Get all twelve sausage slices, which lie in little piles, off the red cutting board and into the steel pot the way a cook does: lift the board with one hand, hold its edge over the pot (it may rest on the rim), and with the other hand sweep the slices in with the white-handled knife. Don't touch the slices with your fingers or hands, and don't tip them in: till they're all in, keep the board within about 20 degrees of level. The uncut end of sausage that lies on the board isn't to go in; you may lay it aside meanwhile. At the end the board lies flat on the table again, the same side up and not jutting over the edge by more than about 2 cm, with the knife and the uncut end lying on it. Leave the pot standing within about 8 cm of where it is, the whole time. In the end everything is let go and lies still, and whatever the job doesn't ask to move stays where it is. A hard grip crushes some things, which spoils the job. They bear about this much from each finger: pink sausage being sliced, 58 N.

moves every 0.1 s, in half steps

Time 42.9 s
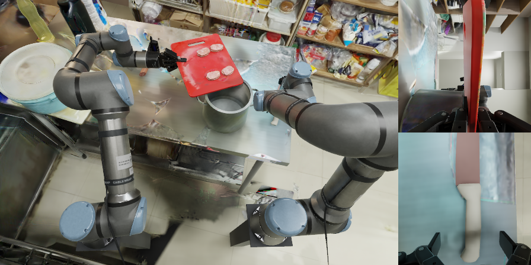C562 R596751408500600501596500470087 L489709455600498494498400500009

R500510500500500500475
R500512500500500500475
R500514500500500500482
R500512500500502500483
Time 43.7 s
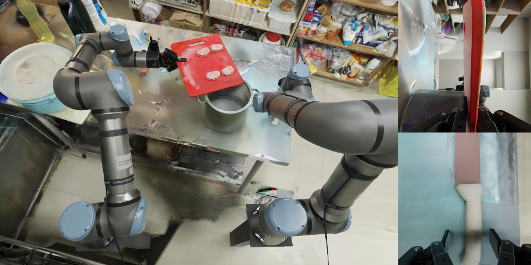C562 R596753408500600501595500470062 L489709455600498494498400500009

R500510500500500500491
R500508500
R500508500
R500506500
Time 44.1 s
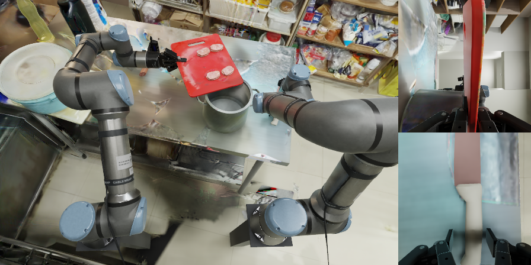C562 R596754408500600501595500470053 L489709455600498494498400500009

R500508500
R500508500
R500506500
R500506500
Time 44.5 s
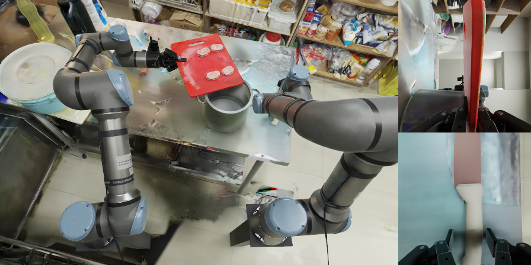C562 R596755408500600501595500470053 L489709455600498494498400500009

R500506500
R500506500
R500506500
R500504500
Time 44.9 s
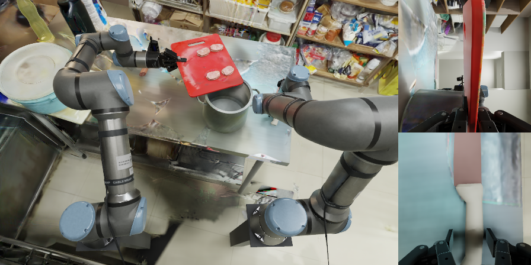C562 R596756408500600501595500470053 L489709455600498494498400500009

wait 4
R500502500
hold
R500504500
hold
hold
hold
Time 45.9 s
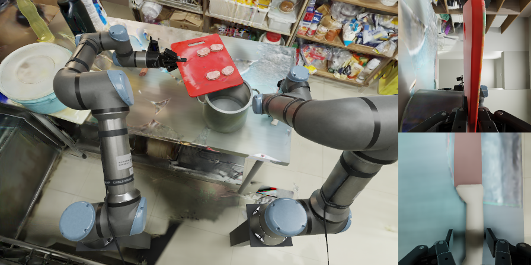C562 R596756409500600501595500470054 L489709455600498494498400500009

hold
R500504497
R500504497
R500504497
R500504497
R500504497
R500496497
R500490497
R500488497
R500488497
R499490501500500500460
R500494503500500500460
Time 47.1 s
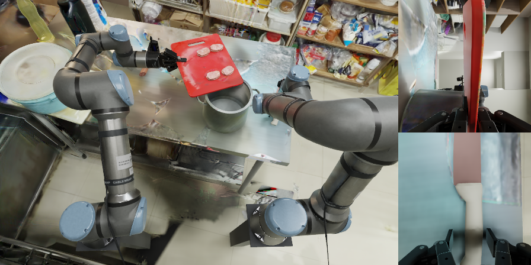C562 R596755408500600500595500470053 L489709455600498494498400500009

R500494503500500500460
R500494503
R499472501500500500460
R499450501500500500464
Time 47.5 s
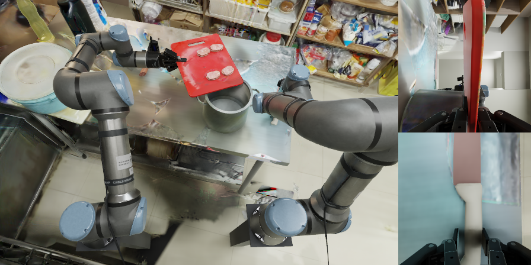C562 R596754408500600500595500470036 L489709455600498494498400500009

R497414514500494494464
R496386527500488489464
R493362549500478480490
R490344566500468472490
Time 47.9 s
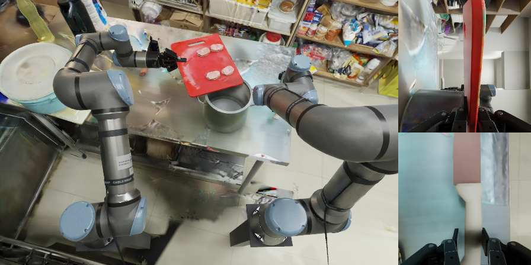C562 R596743411504600500596496474036 L489709455600498494498400500009

R488334582499462465490
R490368566499470470490
R488364571499468467490
R487360575499466467490
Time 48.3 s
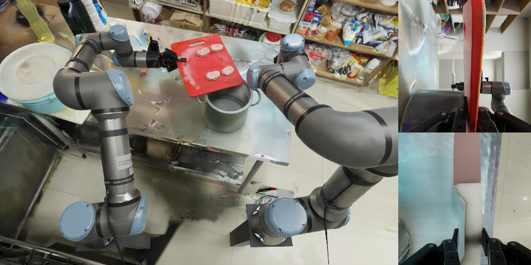C562 R595725420517599500598483487036 L489709455600498494498400500009

R487348583500462463490
R488378568499468470490
R488370571500466469490
R487364575499464467490
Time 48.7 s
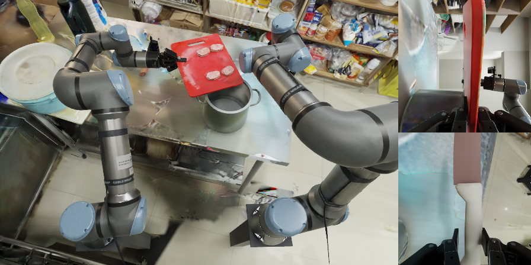C562 R594709428530595504595470501036 L489709455600498494498400500009

R487358581499462465490
R485352585497462463490
R488382568499470470490
R490414549499478479490
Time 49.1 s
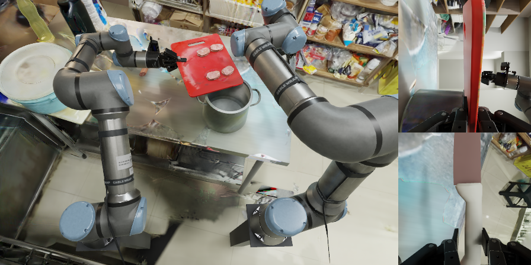C562 R592693438542590508589457515036 L489709455600498494498400500009

R493448530499486487490
R494472517499492493490
R497486508
R497494506
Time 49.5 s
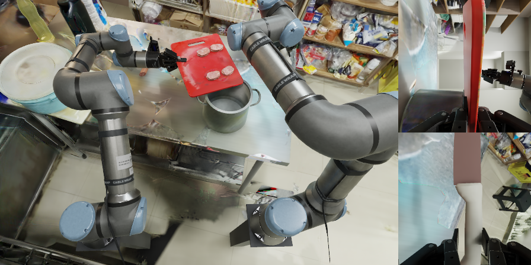C562 R592688440545589510587454519036 L489709455600498494498400500009

R497496503
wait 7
R500502503
R496504507500496503490
R489508517499490504490
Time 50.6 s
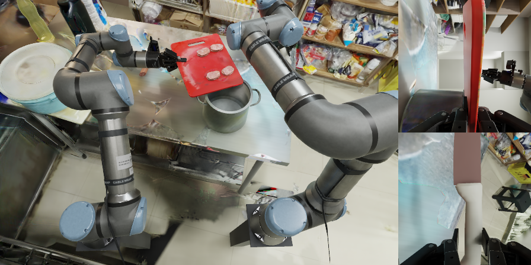C562 R591688441545589510586453520036 L489709455600498494498400500009

R480512528496480507490
R470516541494472508490
R461520555494464511490
R453524566493456513490
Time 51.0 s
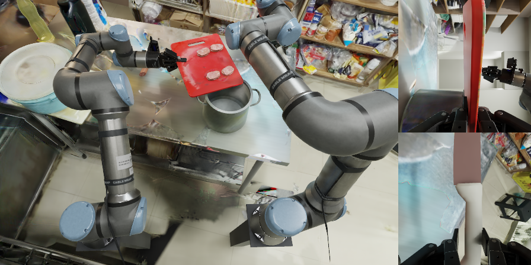C562 R588690445541590513585457530036 L489709455600498494498400500009

R446526576493448516490
R439528586493440516490
R433530594494432517490
R426530601496426516490
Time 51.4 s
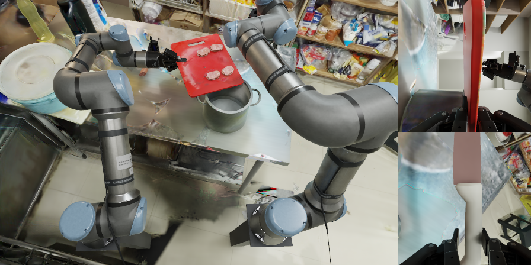C562 R581693455532593519578463551036 L489709455600498494498400500009

R422530608498422516490
R419528611501418513490
R416526614504414513490
R416524614508410511490
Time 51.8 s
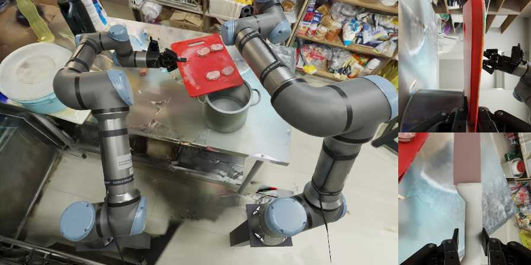C562 R571697468518595527559468574036 L489709455600498494498400500009

R416522614511408509490
R417518613516408504490
R420516610518410502490
R422512606523412500490
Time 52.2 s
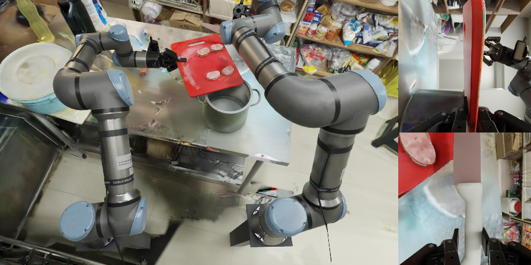C562 R560699481503593536528465589036 L489709455600498494498400500009

R427510600524414499490
R432508593525418497490
R437504584525422494490
R443502576527430493490
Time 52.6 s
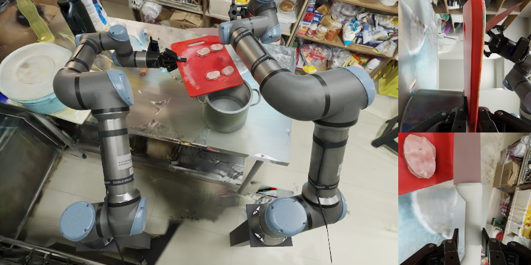C562 R552700493490589544496455589036 L489709455600498494498400500009

R449502568527436493490
R456500558524444493490
R464500549521454493490
R473500538517464494490
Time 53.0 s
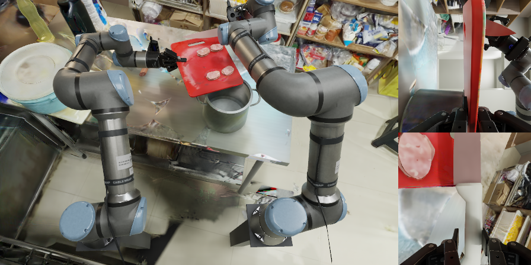C562 R546701500481585549474447581036 L489709455600498494498400500009

R481500527513474496490
R489500517509484497490
R496500510504490499490
R499500507
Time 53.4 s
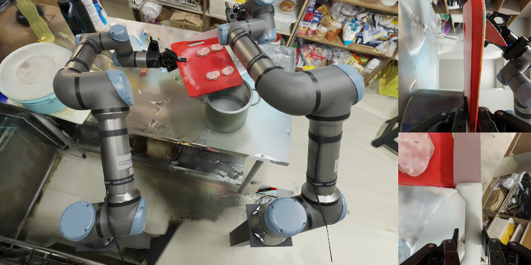C562 R544701502478583551466445576036 L489709455600498494498400500009

R501500504
hold
hold
hold
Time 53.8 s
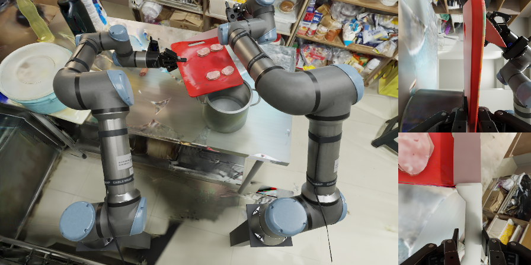C562 R544701503478583551465444575036 L489709455600498494498400500009

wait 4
R499504499
R499510499
R499518499
R499522499
R499526499
R497526500
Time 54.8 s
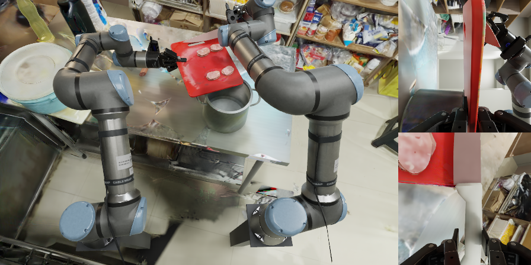C562 R544703503478583551466444576036 L489709455600498494498400500009

R497520500
R497518500
R497518500500502500490
R499518499
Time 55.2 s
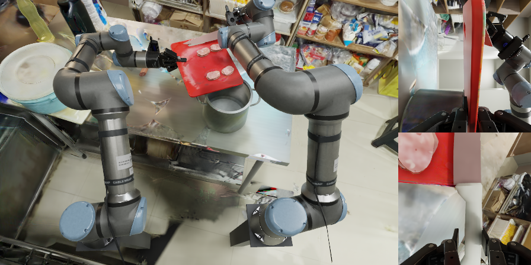C562 R544705503478583551466444576036 L489709455600498494498400500009

R497516500
R497516500
R497514500
R497512500
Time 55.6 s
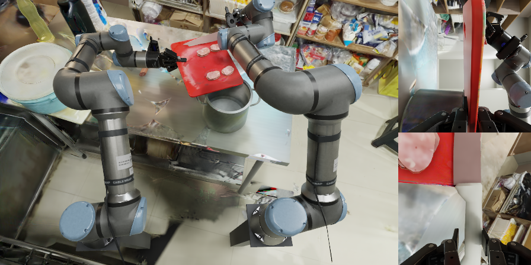C562 R545707503478583551466444576036 L489709455600498494498400500009

R496512499
R497510497
R497510497
R497510497
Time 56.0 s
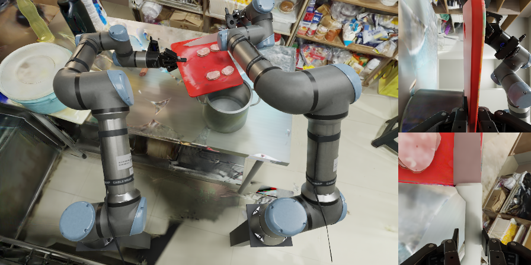C562 R545708503478583551466444576036 L489709455600498494498400500009

R497510497
R497510497
R497510497
R497512497
